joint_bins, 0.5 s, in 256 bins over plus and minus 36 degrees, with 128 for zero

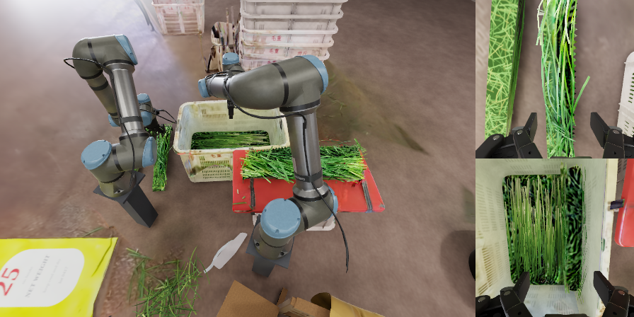R joints -44 -123 -87 -60 91 112, 560 35 496, -1 0 -100, -92 -40 1, 87. L joints -54 -142 -119 -11 91 10, 474 546 202, 0 0 -100, 44 -90 0, 75. Camera -316 -332 1305, 58 21 -79, 35 -94 0

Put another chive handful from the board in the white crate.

121 139 109 135 128 121 251 128 111 135 139 128 128 255
